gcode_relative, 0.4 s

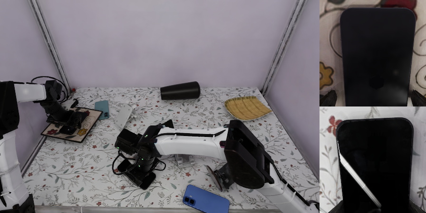R 204 93 14, 15 22 -97, 81 -58 0, 72. L 446 451 25, 25 -6 -97, -22 -98 0, 94. Camera -172 1 668, 76 3 -65, 3 -100 -1

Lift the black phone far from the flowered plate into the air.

T1 G91 G1 X0.9 Y-0.8 Z34.4 A5.4 B2.4 C0.1 S31.0
T2 G91 G1 X-2.7 Y1.0 Z21.9 A-0.7 B-0.5 C0.0 S94.5
